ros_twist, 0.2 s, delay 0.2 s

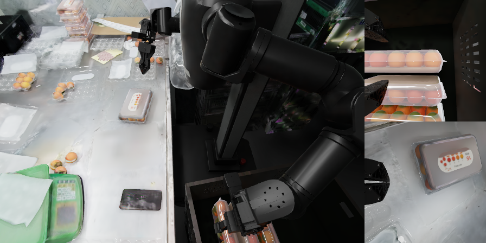R 322 -278 83, 22 46 -86, 90 -43 0, 0. L -66 524 -13, 0 0 -100, -99 -13 0, 70. Camera 112 633 756, -1 -62 -78, -100 2 0

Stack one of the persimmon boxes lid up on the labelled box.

right_twist: {linear: {x: -0.040, y: 0.069, z: -0.061}, angular: {x: 0.00, y: 0.00, z: 0.00}}
right_gripper: {position: 0.000}
left_twist: {linear: {x: 0.002, y: -0.001, z: -0.106}, angular: {x: 0.00, y: 0.00, z: 0.00}}
left_gripper: {position: 0.070}
